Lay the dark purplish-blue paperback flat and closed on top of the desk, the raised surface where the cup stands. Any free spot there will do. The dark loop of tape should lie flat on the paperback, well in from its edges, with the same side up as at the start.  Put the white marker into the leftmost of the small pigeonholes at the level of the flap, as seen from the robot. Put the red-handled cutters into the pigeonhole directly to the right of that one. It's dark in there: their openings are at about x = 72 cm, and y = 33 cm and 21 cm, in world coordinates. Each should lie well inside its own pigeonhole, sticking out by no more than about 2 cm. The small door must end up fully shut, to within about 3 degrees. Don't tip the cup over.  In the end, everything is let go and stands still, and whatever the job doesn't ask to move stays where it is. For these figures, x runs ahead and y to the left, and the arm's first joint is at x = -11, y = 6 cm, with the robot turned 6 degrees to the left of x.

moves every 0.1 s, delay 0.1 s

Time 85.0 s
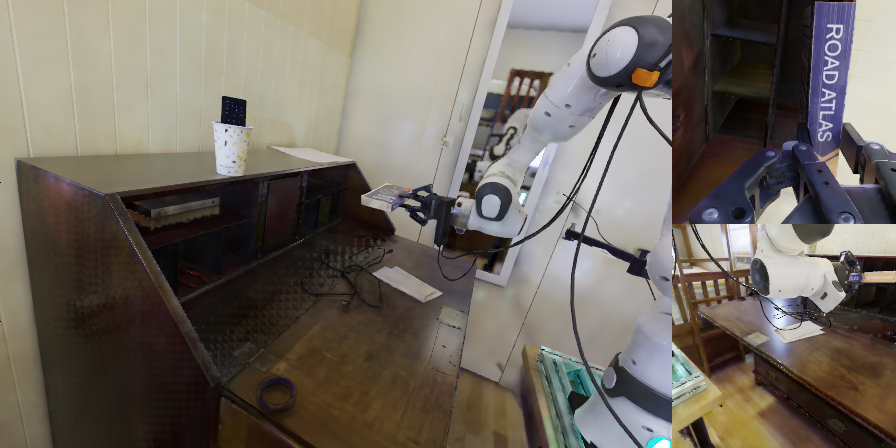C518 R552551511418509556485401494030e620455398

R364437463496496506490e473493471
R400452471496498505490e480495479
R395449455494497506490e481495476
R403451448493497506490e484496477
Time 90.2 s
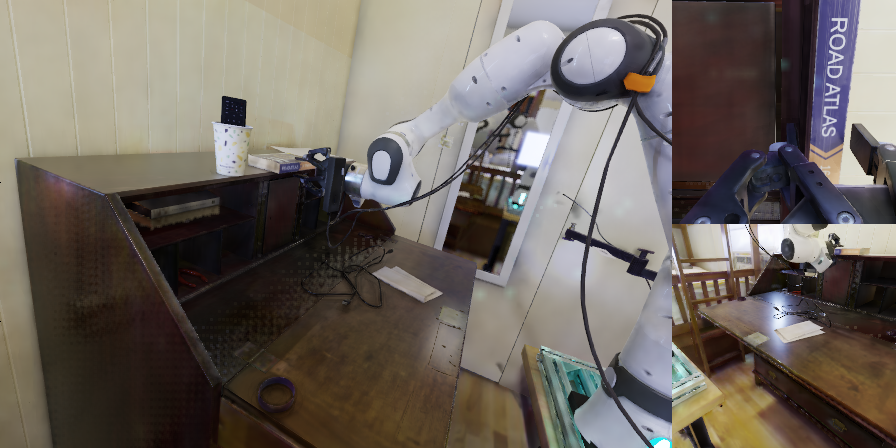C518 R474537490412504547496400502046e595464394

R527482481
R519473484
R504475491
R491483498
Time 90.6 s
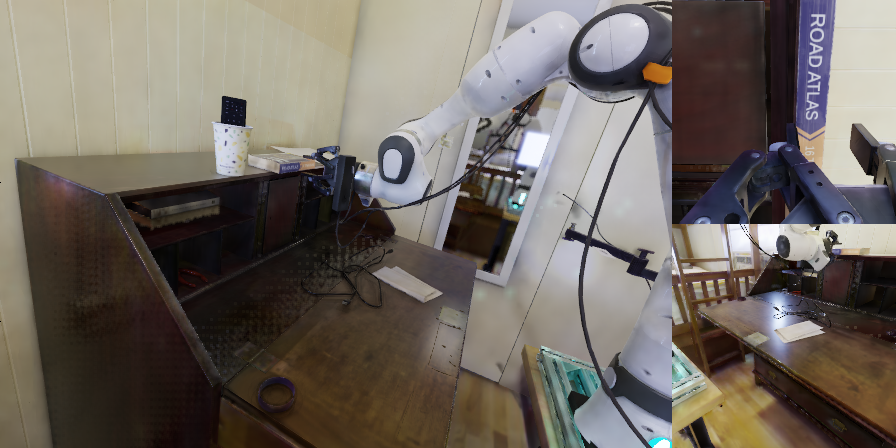C518 R479533488412503547497400502046e599460392

R482494504e497506507
R475499509e490514513
R471502513
R471504517
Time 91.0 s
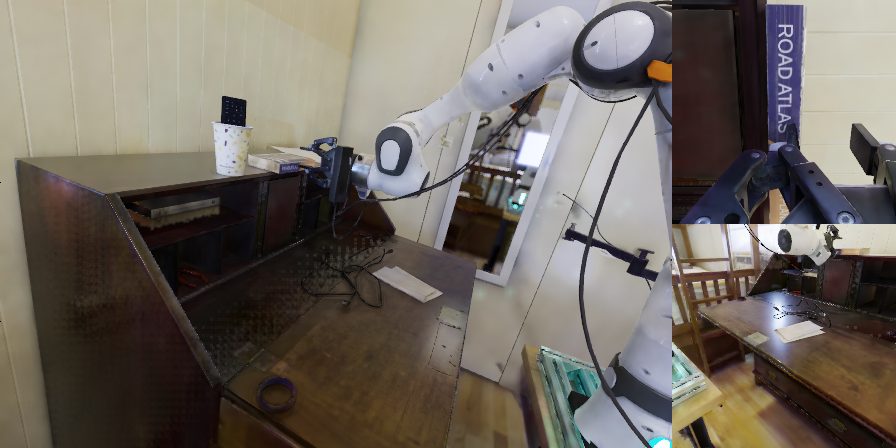C518 R475529488411503546498400502046e599460392

R473506517
R475506515
R481505511
R487505507
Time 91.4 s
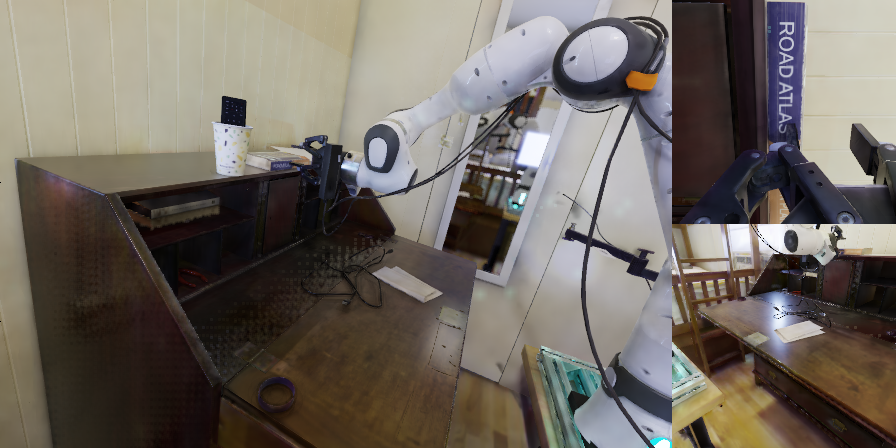C518 R469529492411503546498400501046e595464395

R491504504
R493503501
R494503500
R495503500
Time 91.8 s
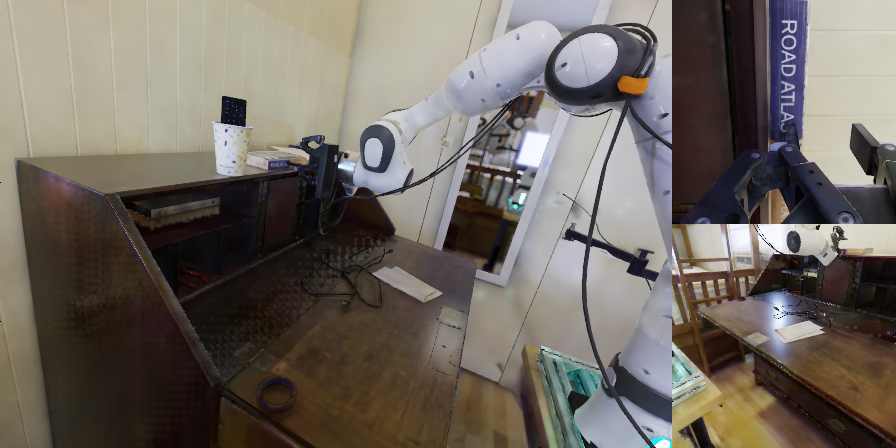C518 R467529493412503547498400501046e594466396

R506502494
R518501488
R529497483
R539493477
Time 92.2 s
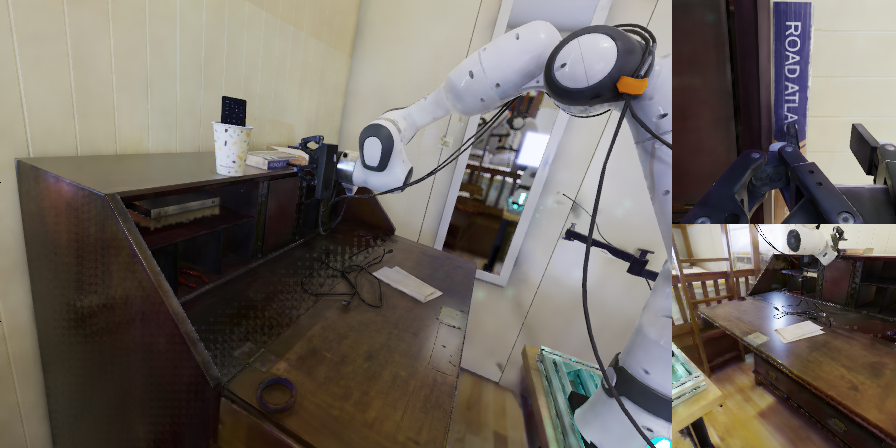C518 R467531493412505547496400503046e594466396

R545482474501500501515
R549474471501500501515
R553466468501500501534
R555460465501499501524
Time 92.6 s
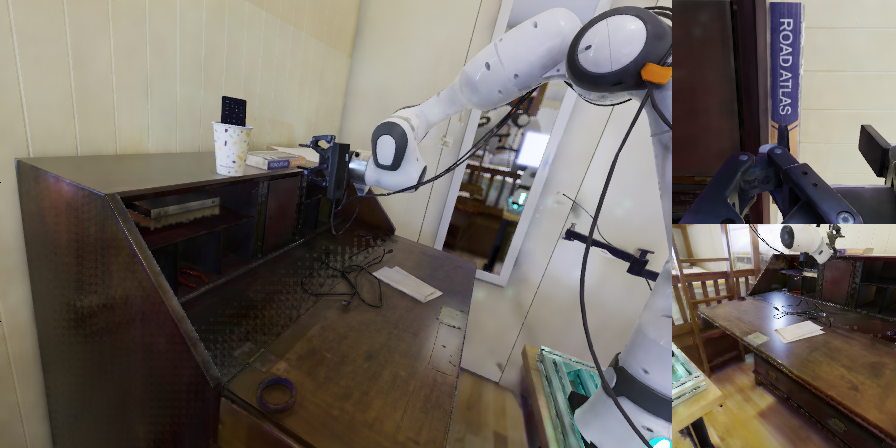C518 R475528489412506547495400503059e600460392

R545468470501499502521
R533479476501499502514
R523491482
R516498486
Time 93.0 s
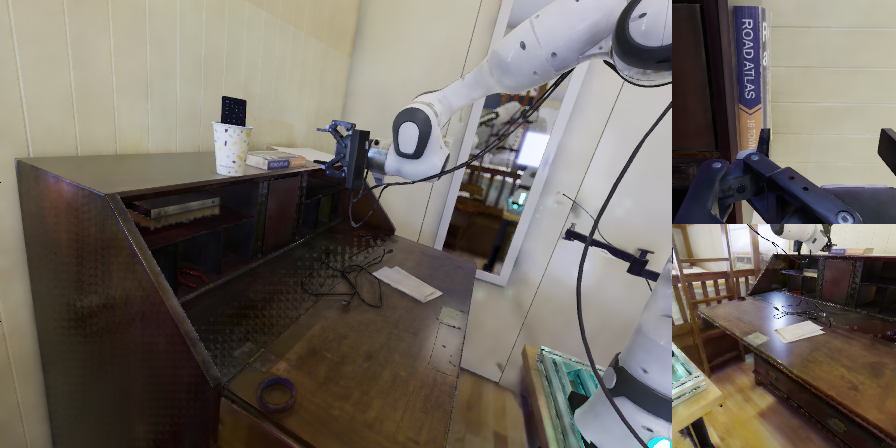C518 R484519485412506547495400503082e607452385

R513499489
R512498491
R511498492
R509499494
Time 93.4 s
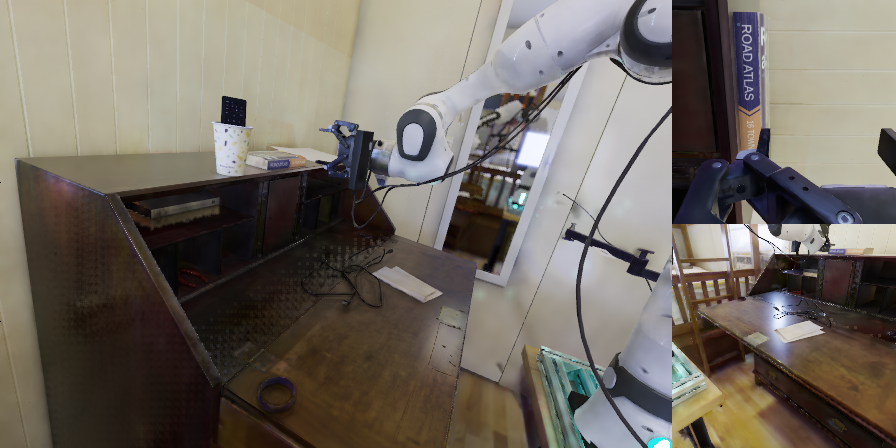C518 R486519483412504546496400502082e609451384

R506501495
R503501498
hold
R499501502
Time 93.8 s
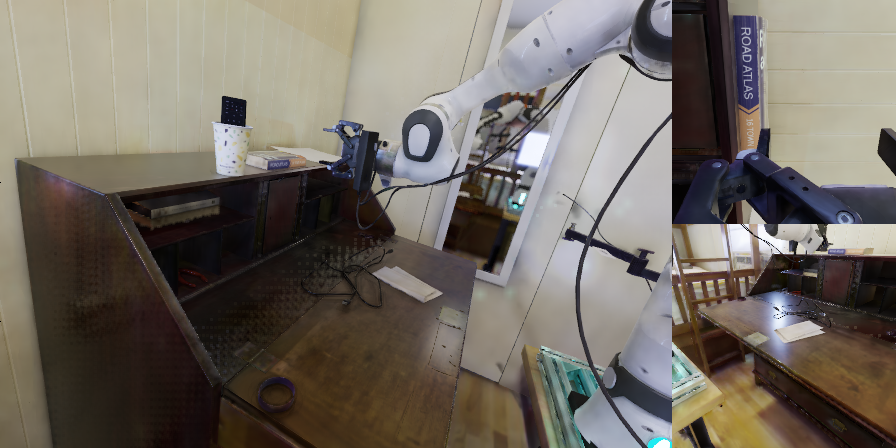C518 R488518481411504546497400502082e610450382

R499501502
R498501502
R498501502
R498501502
R498501502
R498501502
R498501501
R498501501
R497503500e498501501
R496507496499498498500e497501501
R494514489499496496500e497501500
R491522481498494493500e496501499
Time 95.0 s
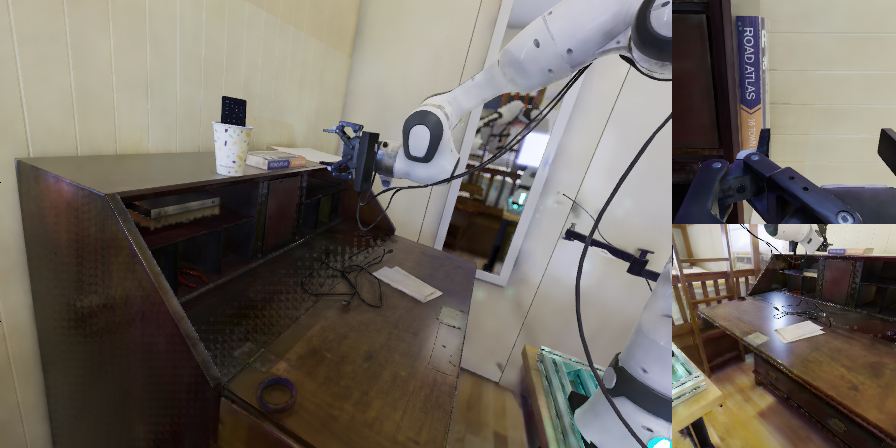C518 R488519481411504545496400502082e610450382

R490531472497492490500e495501498
R491540464497491487500e494501497
R493547457497489484500e494501495
R496553451497488481500e494500494
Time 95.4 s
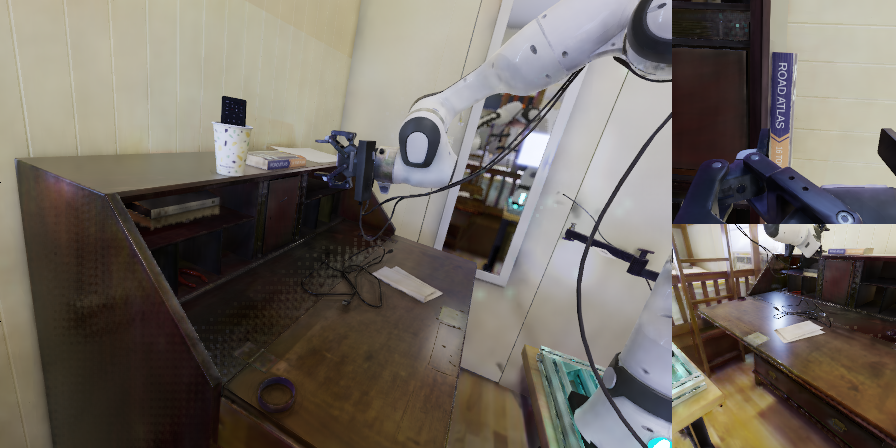C518 R485528472408513537487401502082e608451382

R500557447497486479500e493500493
R504560444498485477500e493500492
R508562443499485476500e492500491
R513563443500485474500e491501491
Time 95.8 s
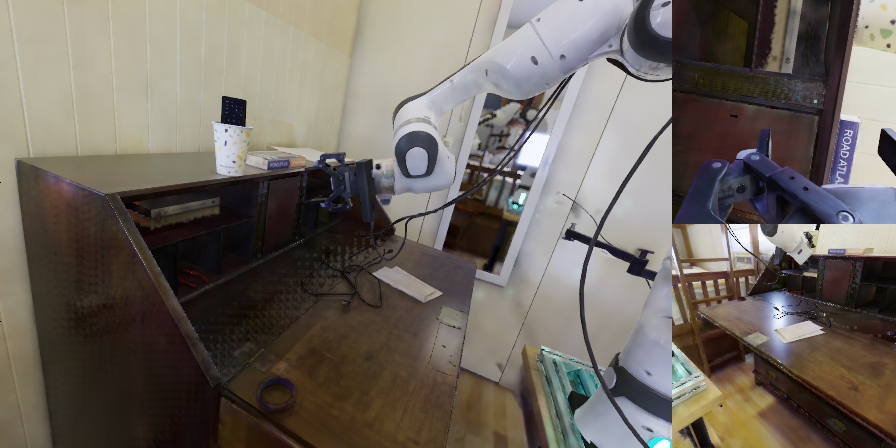C518 R484545456408533521466406500082e606451381

R518563443502484473500e491501490
R522561445504484473500e491501489
R525558449506484473500e490501488
R528555453509484473500e490501488
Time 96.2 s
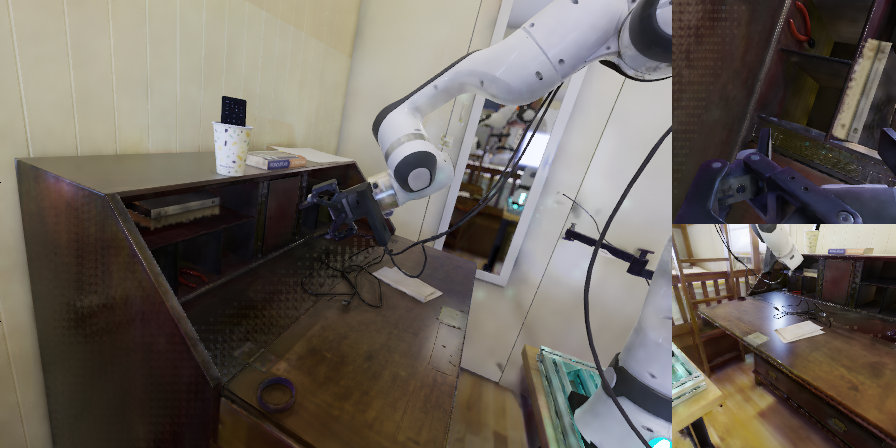C518 R488564439418557506443419489082e603452379

R529550457511483473500e490501487
R528544460513483474500e491501486
R526538464516483476500e491501486
R523533467518482478500e491501485
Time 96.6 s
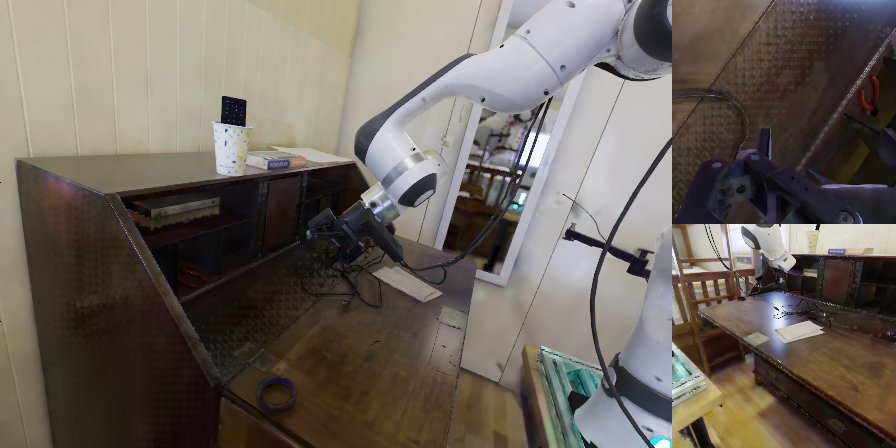C518 R495579425436577499427439468082e599453375

R519528469519481481500e491501485
R514523470520481484500e491501484
R509518470520480486500e492501484
R504513469520480489500e493501484
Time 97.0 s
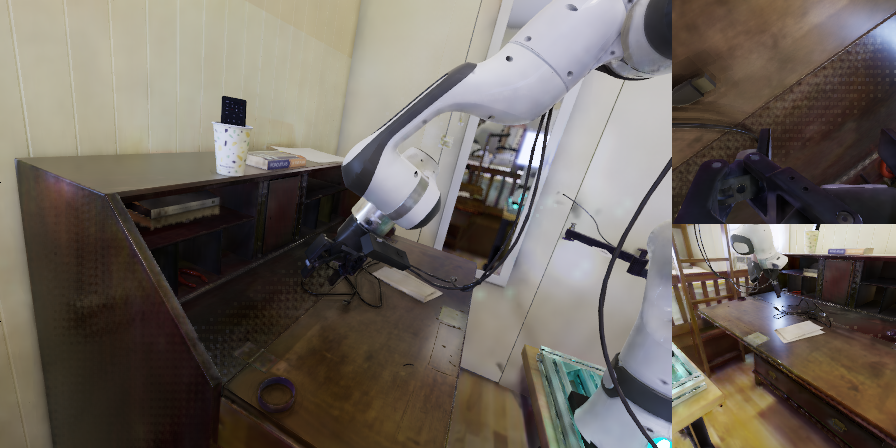C518 R499588415453588503427463442082e596454371

R500510466520479492500e493501484
R496507462519478495500e494501484
R493505458518478497500e494501484
R491504454516478499500e495501484
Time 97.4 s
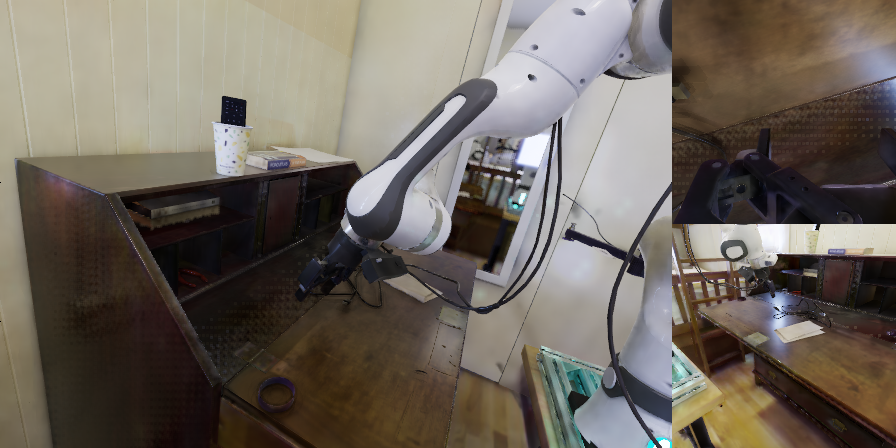C518 R497591404459591510442482421082e593454367

R491503450515478501500e495501485
R492502447513478503500e496501485
R493501445511479504500e497501487
R495501444508479504500e498501488
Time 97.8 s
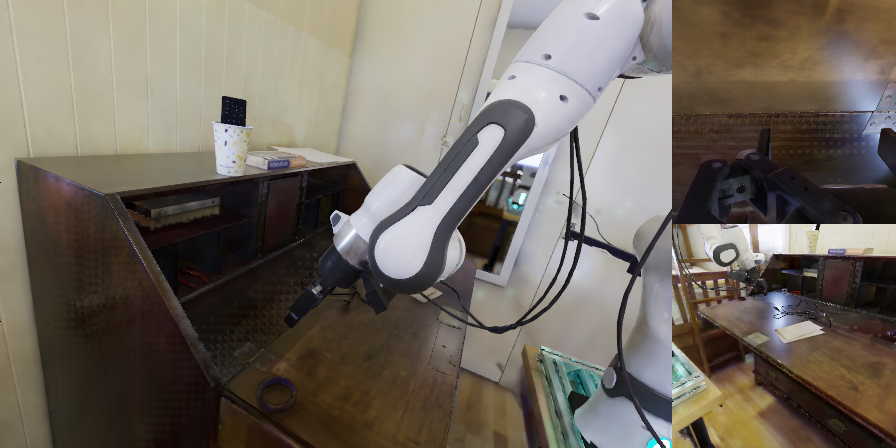C518 R493592387455589512463494407082e591455362

R497501444506480504500e499500489
R501501446505482504500e499500489
R504501450504484504500e499500489
R505500454503485504500e500500490
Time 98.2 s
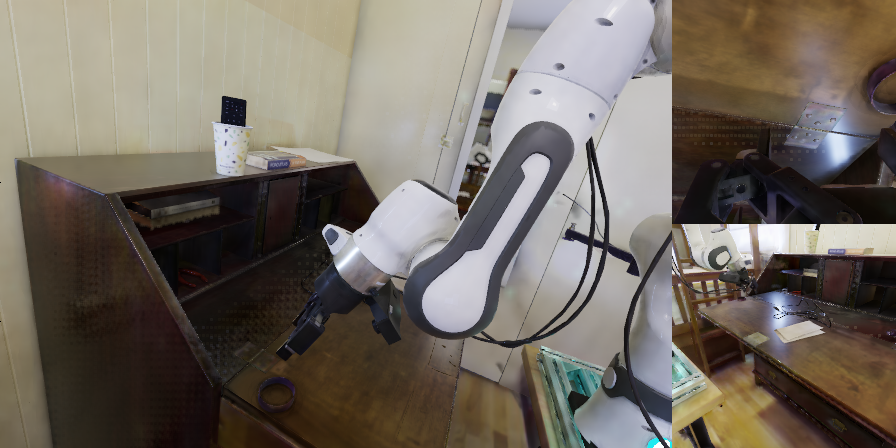C518 R491593369450586507484499401082e590456359

R505499460502487504500e500500492
R506499468501490503500e500500494
R506499477501492503500e500500495
R504499486501495502500e501500496
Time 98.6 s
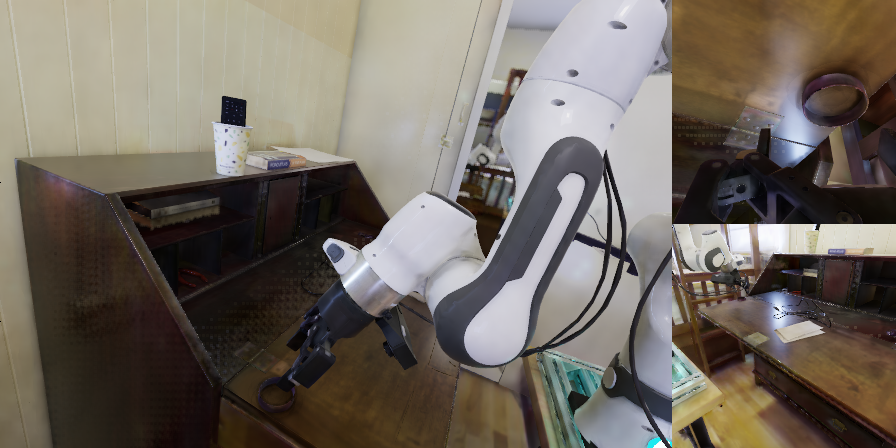C518 R492594356447585501498500400082e590456356

R503498494501498502500e501499498
R502498499
R502498501
R502498502
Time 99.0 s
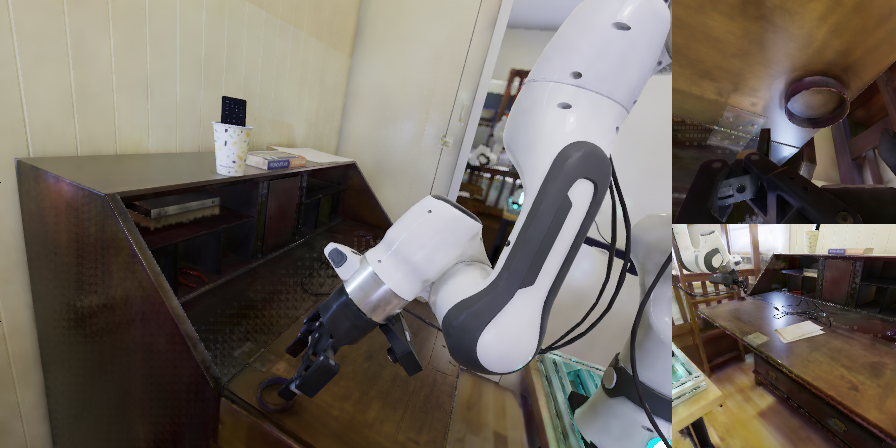C518 R492594353447585499501500400082e590456356

R502498502
R502499502
R502499501
hold
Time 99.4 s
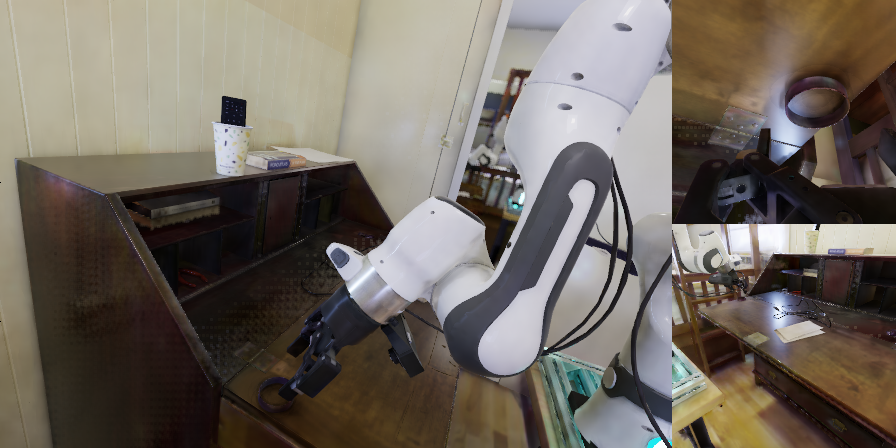C518 R493593353446584500501500400082e590456355

hold
hold
hold
hold
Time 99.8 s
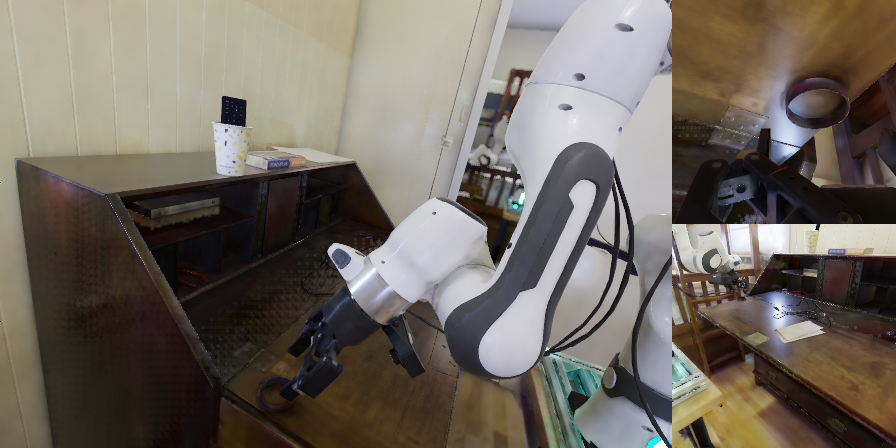C518 R493593353445584500501501400082e590456355

R494506501
R488514501
R486521501
R484526500
R486524500
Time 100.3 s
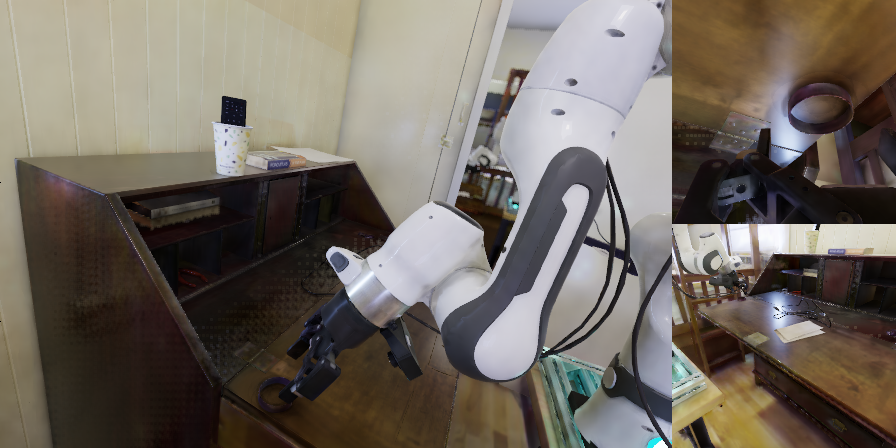C518 R493596354446584500501501400082e588458356

R487520499
R489515499
R489511499
R490508499
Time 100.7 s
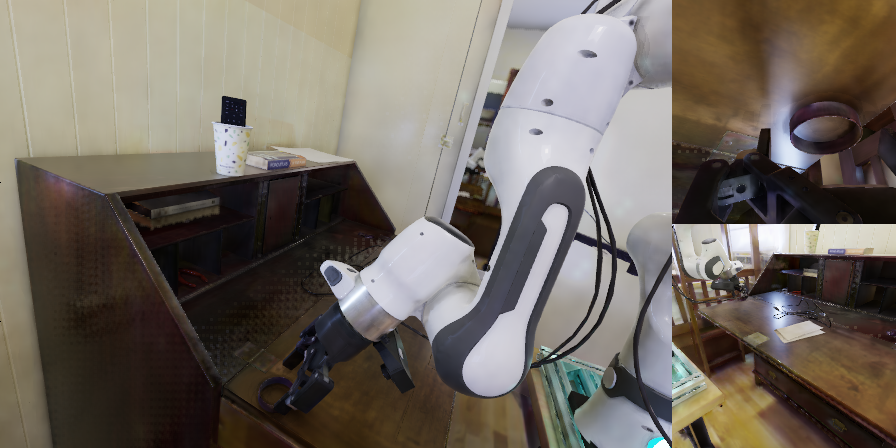C518 R492601354446584500501501400082e583461356

R491507499
R491505499
R492504499
R492503500
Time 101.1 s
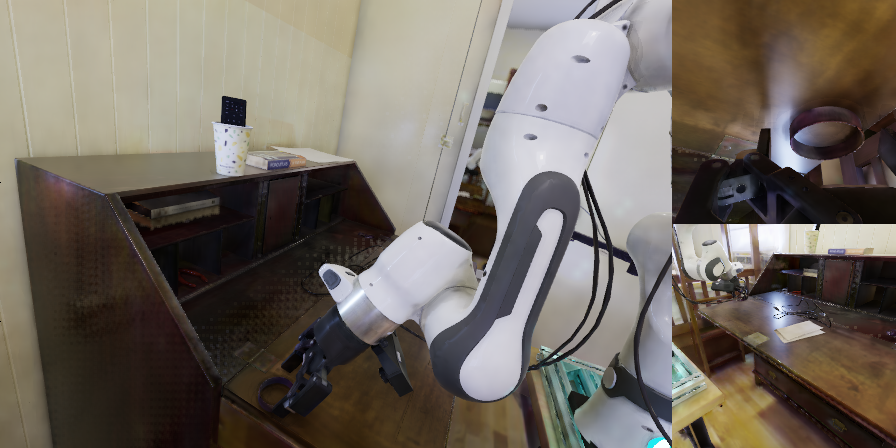C518 R491602354446584500500501400082e582462356

R492503500
R492503499499499500460
R493503499499499500460
R495503499500499500460
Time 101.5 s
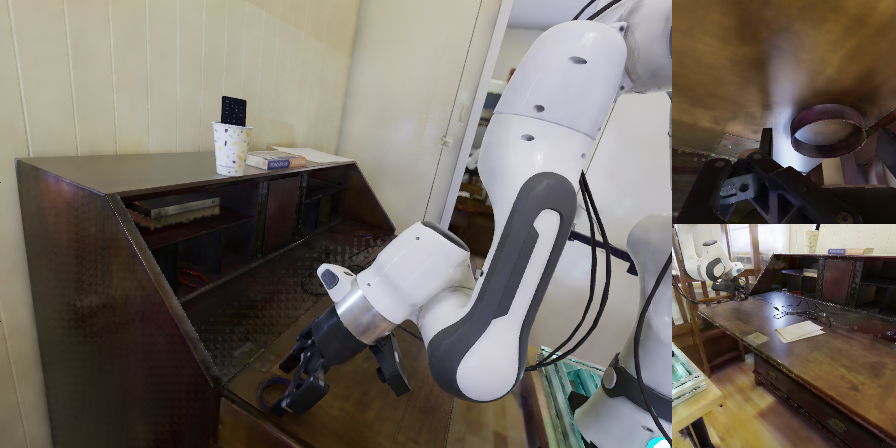C518 R490602354446584500500500400074e582463356

R497502499500499500460
R499501499500499500460
R501501499500499499460
R502501500500500499460
